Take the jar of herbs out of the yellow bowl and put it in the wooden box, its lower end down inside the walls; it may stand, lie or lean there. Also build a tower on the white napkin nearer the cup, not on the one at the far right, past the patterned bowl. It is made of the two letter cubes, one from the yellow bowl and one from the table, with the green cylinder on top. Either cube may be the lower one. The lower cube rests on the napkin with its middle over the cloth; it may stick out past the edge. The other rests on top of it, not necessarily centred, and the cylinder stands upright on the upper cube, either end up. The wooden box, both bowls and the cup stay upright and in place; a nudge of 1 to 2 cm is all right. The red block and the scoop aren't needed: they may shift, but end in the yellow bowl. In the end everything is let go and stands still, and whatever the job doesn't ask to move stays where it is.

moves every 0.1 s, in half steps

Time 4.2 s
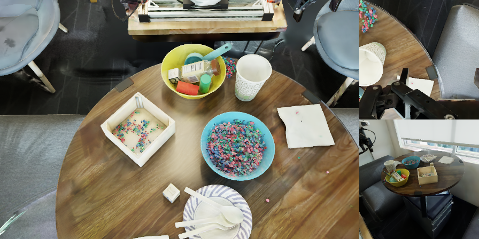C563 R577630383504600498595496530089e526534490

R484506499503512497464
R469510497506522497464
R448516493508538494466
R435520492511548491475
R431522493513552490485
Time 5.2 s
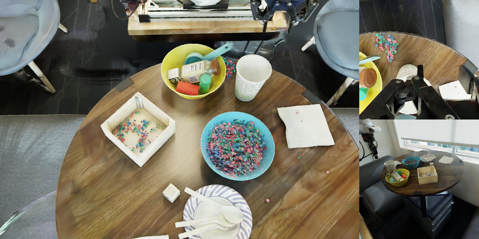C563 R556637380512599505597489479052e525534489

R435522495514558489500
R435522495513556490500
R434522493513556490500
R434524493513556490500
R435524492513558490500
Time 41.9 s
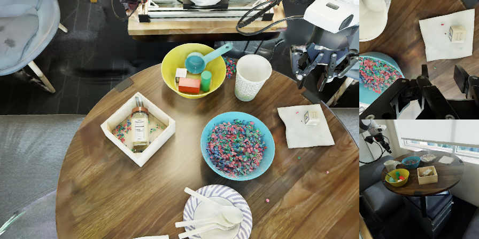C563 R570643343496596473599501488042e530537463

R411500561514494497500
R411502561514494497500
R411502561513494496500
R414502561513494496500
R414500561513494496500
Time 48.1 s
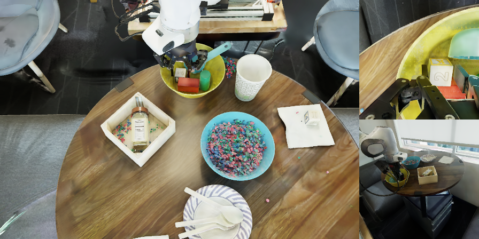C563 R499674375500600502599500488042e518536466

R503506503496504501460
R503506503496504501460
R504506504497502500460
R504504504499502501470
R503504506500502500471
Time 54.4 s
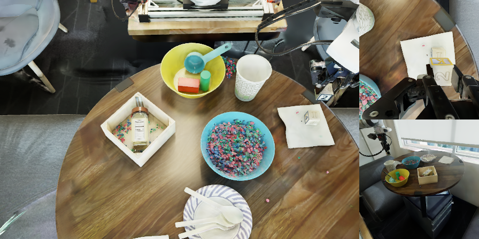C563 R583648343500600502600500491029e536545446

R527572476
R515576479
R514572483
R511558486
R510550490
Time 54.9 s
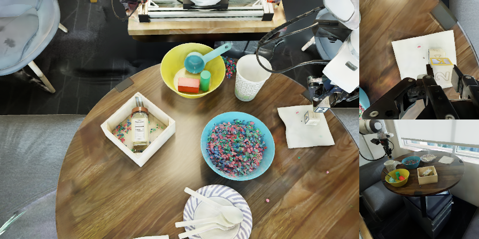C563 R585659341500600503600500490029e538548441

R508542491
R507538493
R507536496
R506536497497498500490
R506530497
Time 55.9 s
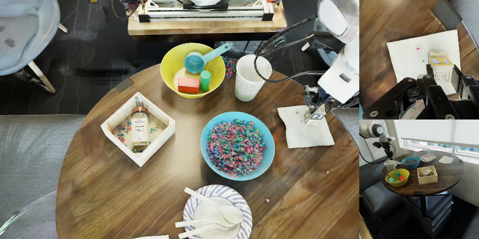C563 R585666340500600503600501491029e539551437

R504516499
R504514499
R504514499
R503514500
R500510500
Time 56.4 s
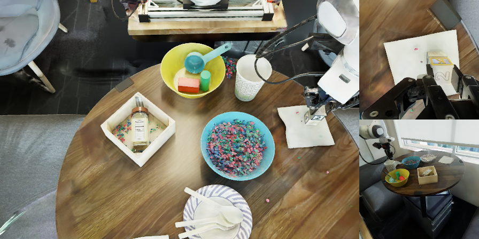C563 R586667340500600502600500491029e540551437

R499506499
hold
hold
hold
hold
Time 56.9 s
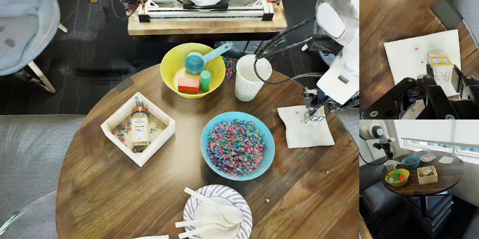C563 R586668340500600502600500491029e540551437

hold
hold
R500498500500500500523
R500498500500500500523
R500498500500500500523
R500498500500500500516
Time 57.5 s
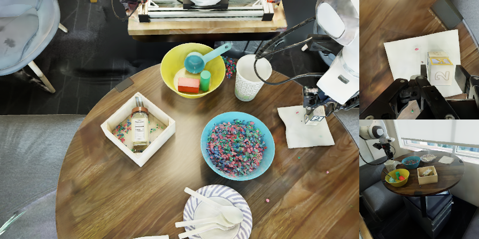C563 R586668340500600502600500491048e540551437

R500498500500500500508
hold
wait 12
R500470500500496500492
R500438500500494500492
R479406510500488500493
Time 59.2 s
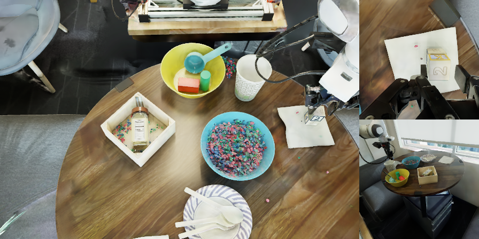C563 R586664339500600501600500492044e539550439

R458386523501482501500
R432402534503478500500
R415426540503476500500
R405454547504474499500
R431482544504480499500
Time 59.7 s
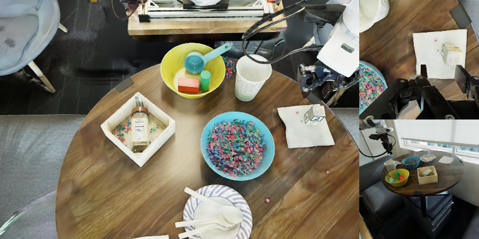C563 R574647341498600499600502503044e534543448

R432488548504482496500
R432488551504482496500
R424484554504480496500
R441486545503484494500
R439484547503484494500
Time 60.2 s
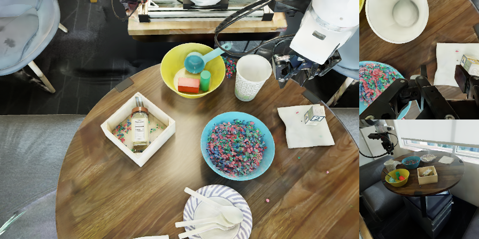C563 R561644347497600500599503511044e530539456

R435482548503482494500
R424480551503482494500
R442486544503486494500
R439484547503486494500
R436484550503482494500
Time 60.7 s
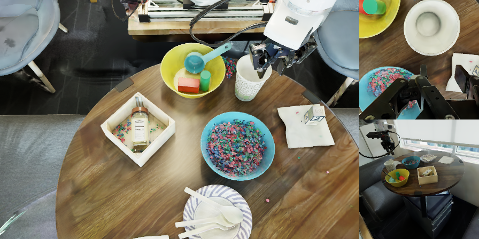C563 R549640352497600500598503519044e527537464

R425480553503480494500
R444486543503484494500
R441484545503484494500
R439484547503484494500
R428482550503482494500
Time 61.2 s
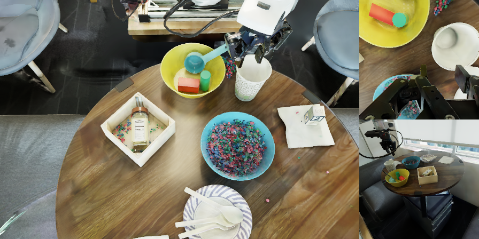C563 R536637357497600500596503527044e524535471

R445486541501486493500
R441498543501482493500
R436510544503478494500
R428518547503474494500
R435542543501474496500
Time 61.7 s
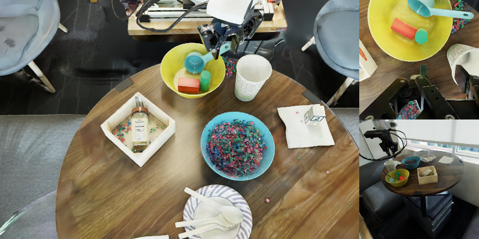C563 R522636363498600501593501536044e522534477

R446564534499472496500
R460578526497474497500
R476566518497478497500
R486560511499482499500
R493554501499484499500
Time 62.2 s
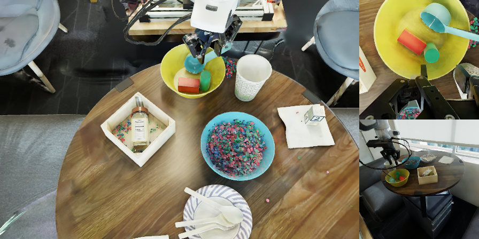C563 R516647368499600501588500547044e521534477

R496552499499486499500
R496550496499488499500
R494546497499490499500
R494538497499492499500
R494534497499492499500
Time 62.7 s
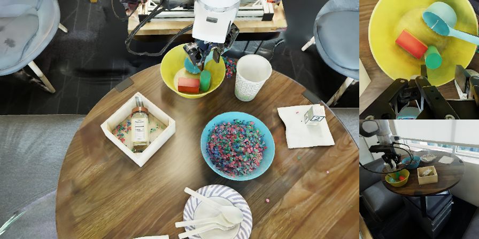C563 R516654368499600501586500550044e521535474

R496530496499492499500
R496530496499492499500
R496530496499492499500
R494524497499492499500
R494520497499494499500
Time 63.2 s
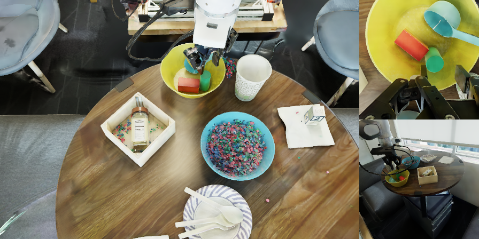C563 R516657368499600501585501552044e521535472

R494514497
R496512496
R496510496
R494510497
R496510499
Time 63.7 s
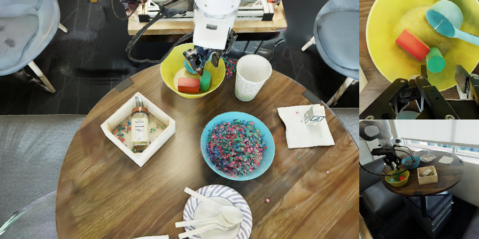C563 R516658367499600500584501553044e521535472

R497508500
hold
hold
R506498500
R504498499
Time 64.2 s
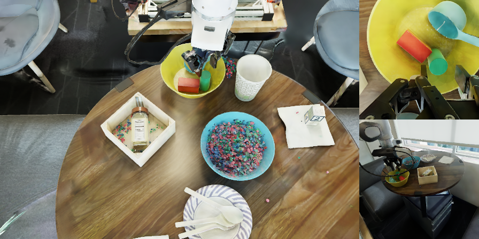C563 R515659367499600500584501554044e521535471

R504498499
R503498500
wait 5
R500518500
R499538499
R500554500
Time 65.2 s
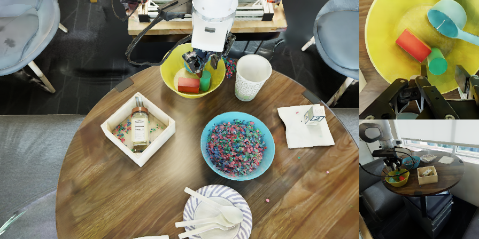C563 R516660367499600500584501554044e521535470

R500564500
R500558500
R499548499
R499530499
R499518499
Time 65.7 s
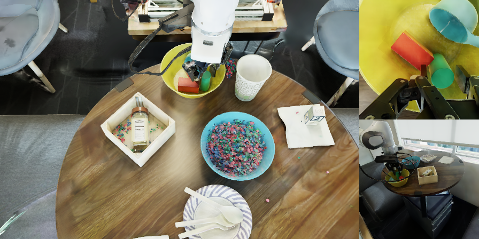C563 R515669367499600500584500554044e521536465

R500508500
R500504500
R500504500499500499460
R500504500499500499460
R500504500500498500460
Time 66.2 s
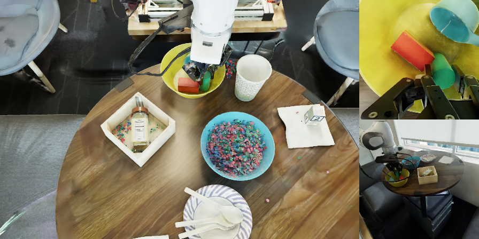C563 R515669367500600500584500554031e521536464

R500504503500498500468
R500504503500500500471
R500504503500500500471
R500504503500500500471
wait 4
R500482503
R500460503
R500434503
R500408503
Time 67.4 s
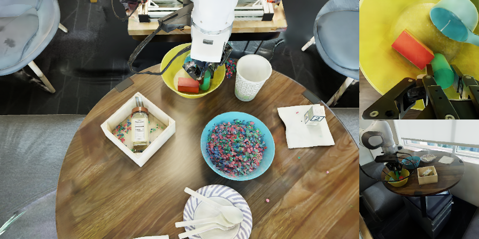C563 R516667367500600499584500554029e521536466

R500382503
R499366501
R499394501
R497428503
R496460504
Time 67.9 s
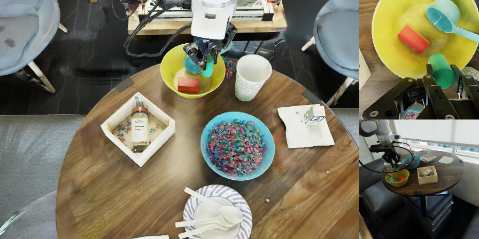C563 R516651367501600498584500554029e521534476

R496478504506500503490
R496486501
R496488499
R494492497
R497496497
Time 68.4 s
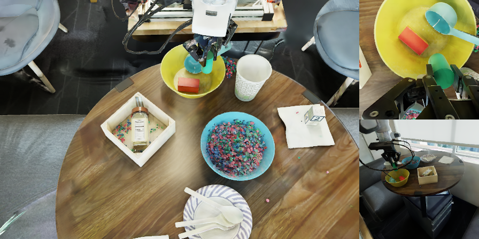C563 R516649367500600500584500555029e521534476

hold
hold
hold
hold
hold
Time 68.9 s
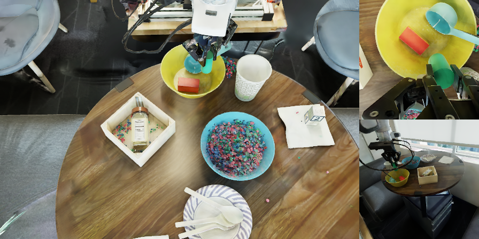C563 R515649367500600500584500554029e521534476

hold
hold
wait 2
R504472499
R510440496
R538412484
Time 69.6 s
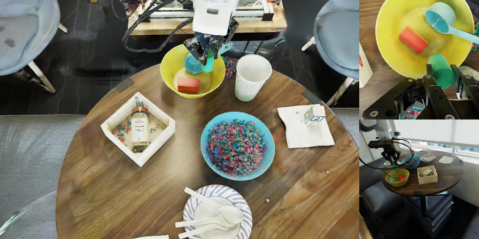C563 R516646367500600501584499554029e521534477

R566394473
R588414469
R599444466
R600472467
R597492464
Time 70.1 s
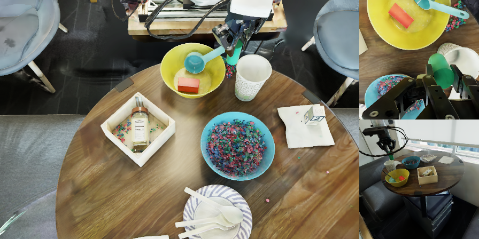C563 R531632361498600499584502554029e523534477

R596504460
R596508457
R599508457
R600506456
R600504456
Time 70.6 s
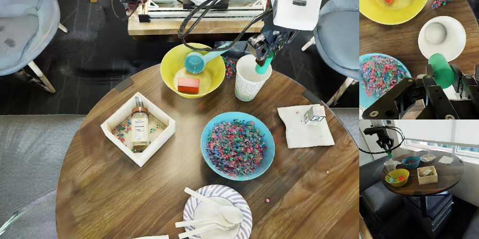C563 R548634355498600499584502554029e526535469

R602504457
R602504457
R603504456
R602506454
R602508454
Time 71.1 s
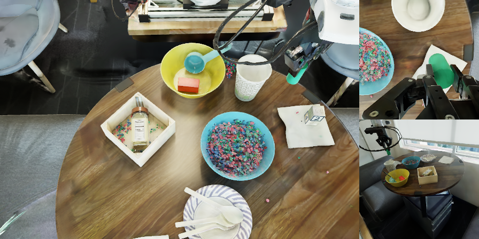C563 R565635348499600499584501554029e530538459

R599510454
R597520456
R592528456
R588536457
R564552464
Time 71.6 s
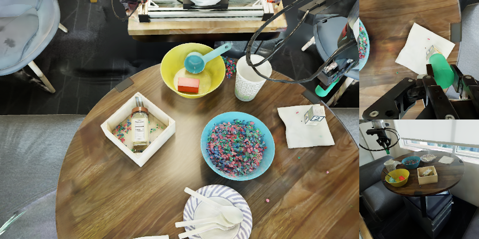C563 R582639342500600500584500554029e535543449

R541558473
R523560480
R514552483
R511538486
R511530489
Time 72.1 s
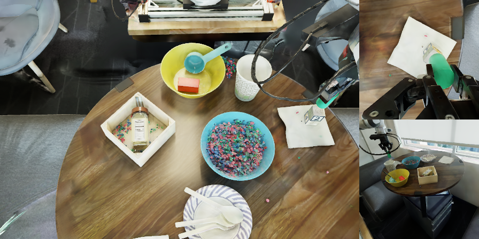C563 R585649340500600502584499554029e537547443

R508524491
R508522494
R507522496
R507520496
R507520499
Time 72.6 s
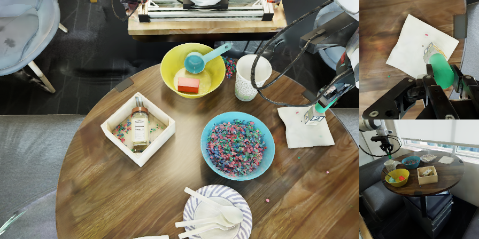C563 R585653339500600502584499554029e538548441

R506522500
R506518500
R504512501
R504508501
R504504501
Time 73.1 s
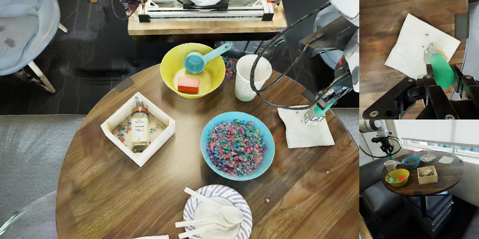C563 R586655339500600502584499554029e538548440

R504504501
R504504501
R503502503
hold
R497498503
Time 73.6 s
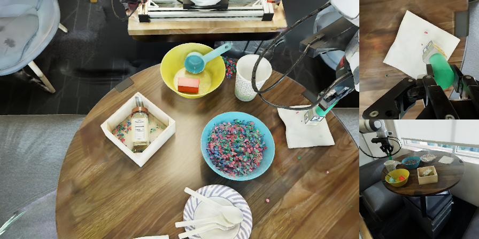C563 R587655339500600501584500554029e538548441

R496498504
R496498504
R496498504
R497498503
hold
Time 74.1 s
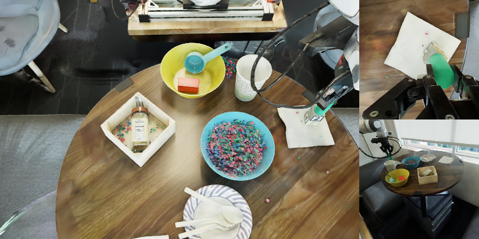C563 R586655339500600500584500554029e538548441

hold
hold
hold
R501498499500500500531
R501498499500500500531
R501498499500500500531
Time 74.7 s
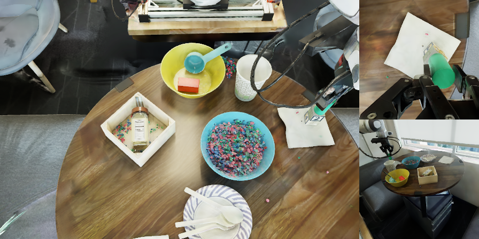C563 R586655339500600500584500554040e538548441

R501500499500500500524
R501500499500500500515
R501500499500500500506
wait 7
R499480499
R499460499
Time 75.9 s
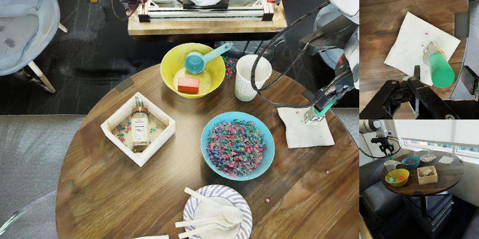C563 R586655339500600500584500554060e538548442

R500436500
R499420501
R499406504
R500402506
R503430506
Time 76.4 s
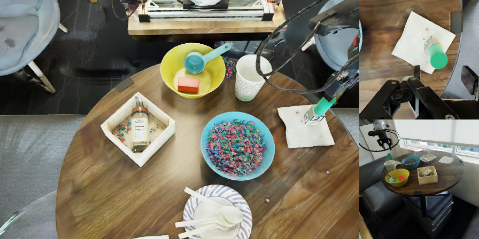C563 R586640339499600498584501554060e537545445

R503460506
R506488506
R504502504
R504504504
R504504504
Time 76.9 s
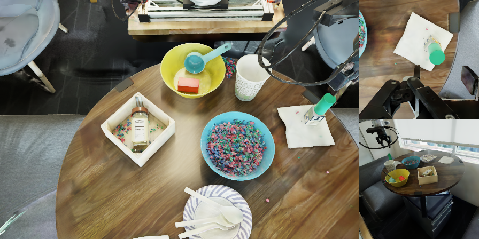C563 R585636339499600499584502554060e537544447

R506504503
R506502500
R506502497
R506500497
R503500497
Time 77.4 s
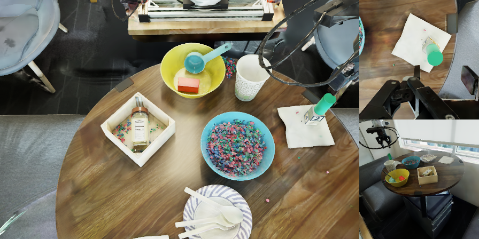C563 R586637339500600500585500553060e537545446

hold
hold
hold
hold
hold
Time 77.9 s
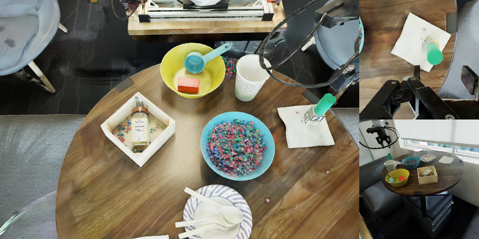C563 R586637339500600500584500554060e537545446

hold
hold
hold
hold
hold
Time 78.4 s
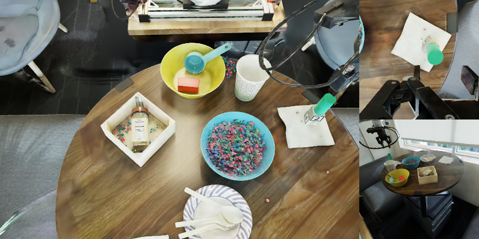C563 R586637339500600500584500554060e537545446

hold
hold
hold
hold
hold
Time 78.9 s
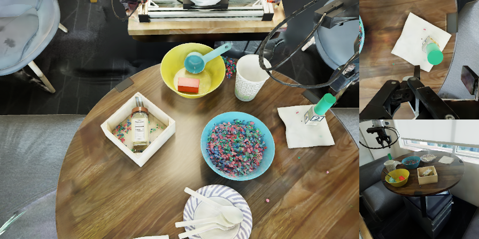C563 R586637339500600500584500554060e537545446

done
